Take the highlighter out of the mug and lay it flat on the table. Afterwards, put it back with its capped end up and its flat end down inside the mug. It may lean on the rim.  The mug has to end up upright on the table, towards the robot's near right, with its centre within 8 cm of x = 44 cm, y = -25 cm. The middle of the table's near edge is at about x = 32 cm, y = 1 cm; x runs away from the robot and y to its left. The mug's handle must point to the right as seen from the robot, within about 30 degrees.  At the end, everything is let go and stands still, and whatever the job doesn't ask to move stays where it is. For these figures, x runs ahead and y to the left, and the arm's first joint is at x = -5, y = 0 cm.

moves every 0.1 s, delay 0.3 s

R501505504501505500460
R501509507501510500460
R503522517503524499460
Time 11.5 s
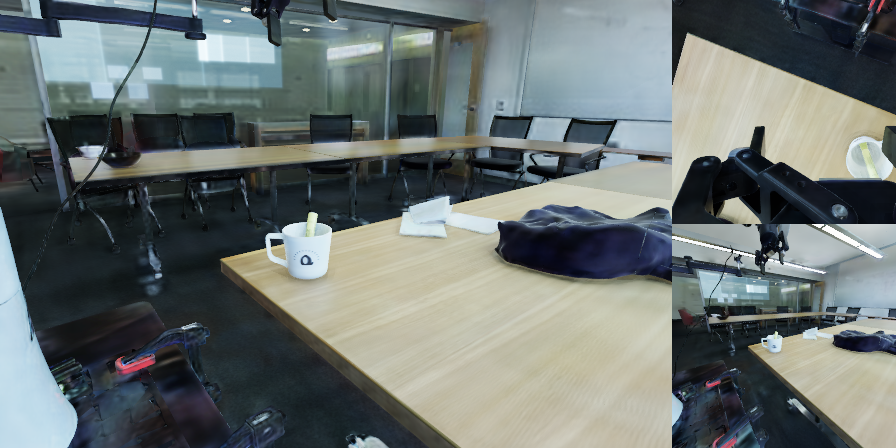C517 R491481394509594466417526549089e421407317

R505532527504536499463
R508541536505546499473
R510546540505551498483
R511547543505554498493
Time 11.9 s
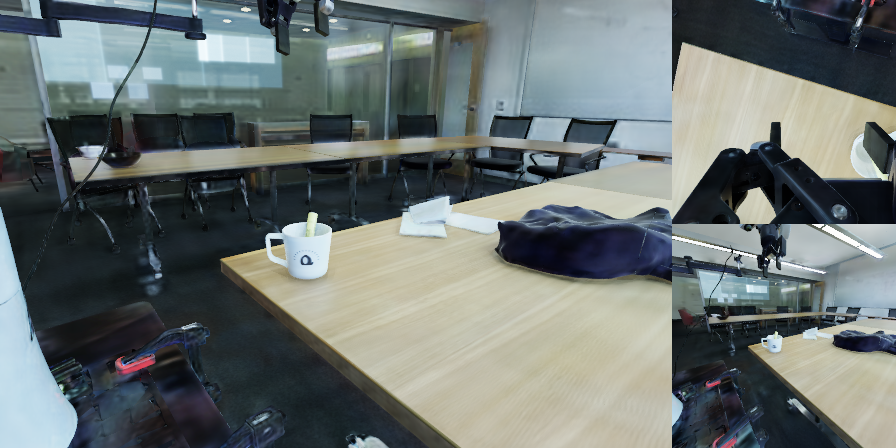C517 R490484396506594466424526559062e423407319

R510547543504554497500
R509546542504555497500
R508545542503555496500
R508546540503555496500
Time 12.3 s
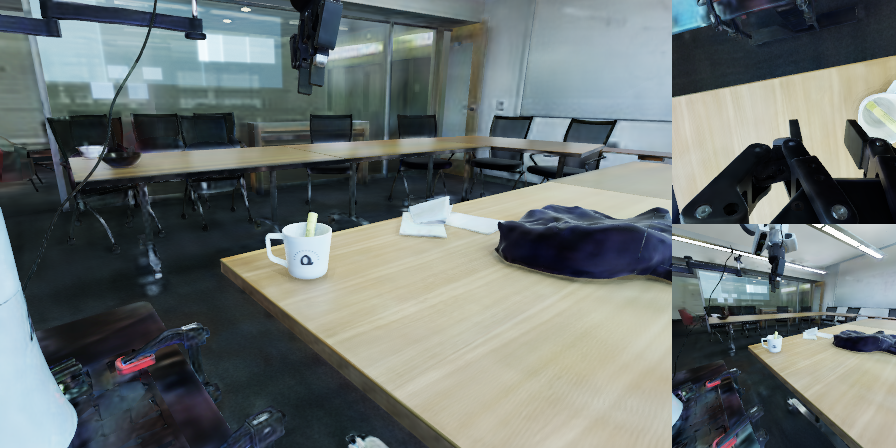C517 R493498406493596471462524589040e432407327

R508546539502555495500
R507547538501555496500
R507548536500556496500
R506550534500556496500
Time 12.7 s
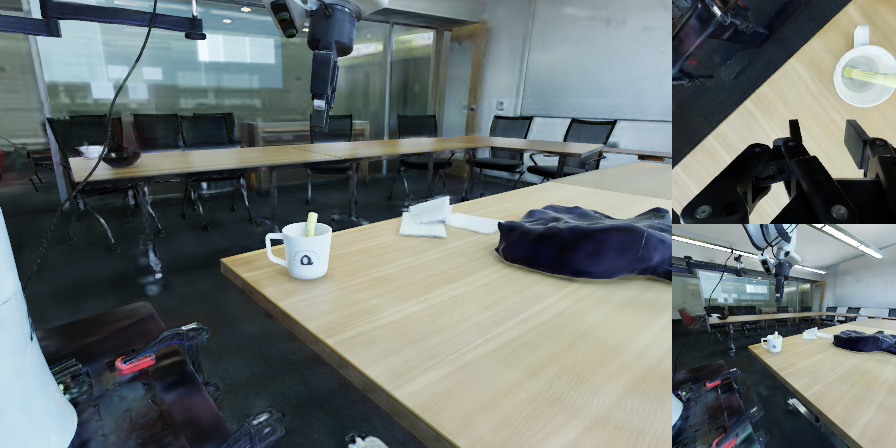C517 R495513417485597480514522597040e441410335

R506552533499555496500
R504553529498554496500
R503553526497554497500
R501548520497548497500
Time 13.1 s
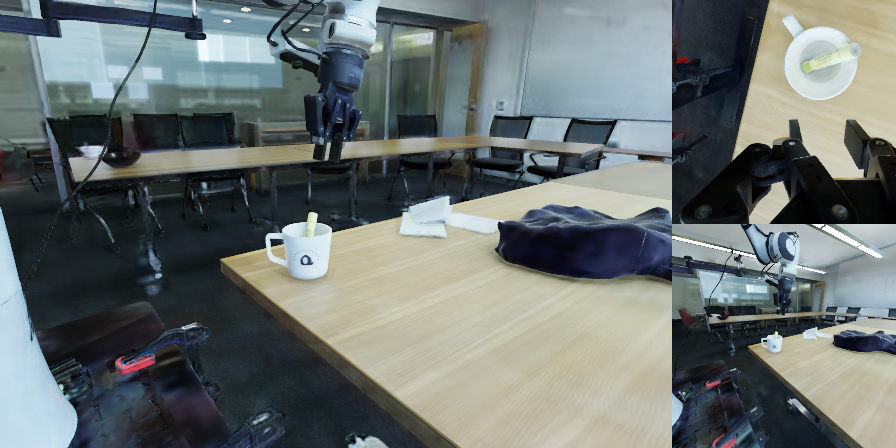C517 R498527427483598490564519575040e449414341

R501543515497542498500
R500531509498531499500
R499521505499523499500
R499510502500515500500
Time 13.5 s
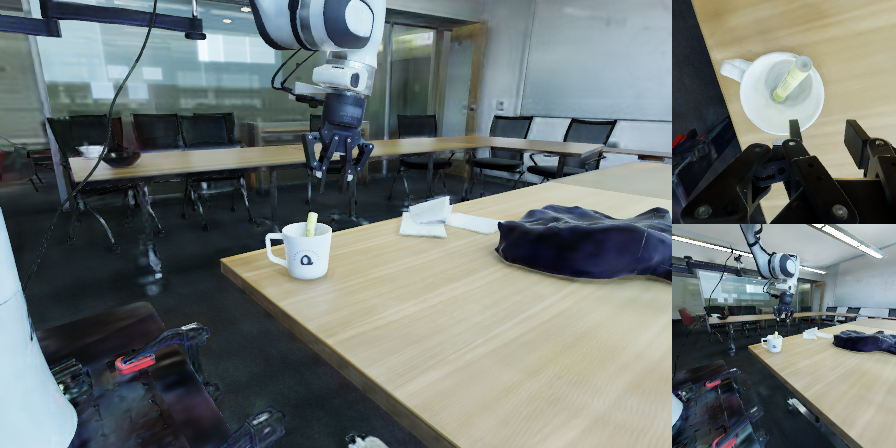C517 R499543434484599496593517534040e455418348

R499503501500509500500
R498500500501505500500
R498499500501504500500
R498499500501503500500
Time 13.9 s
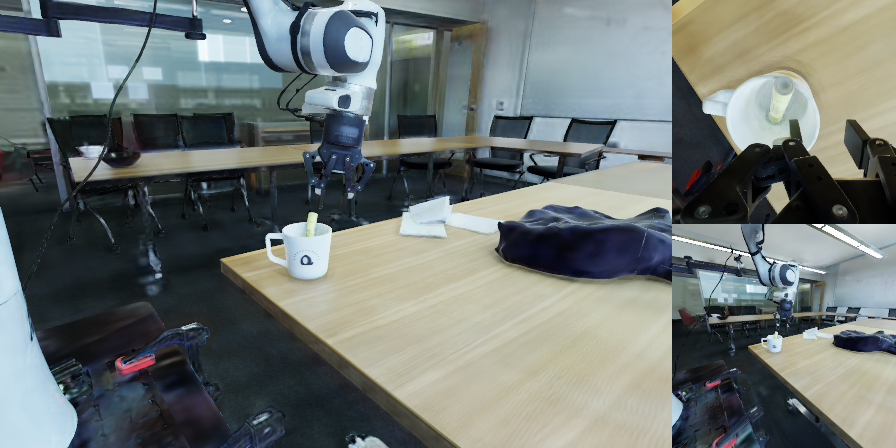C517 R500550436484599497598516513040e457421351

R497499500
R498499499
R498499499
R499498498
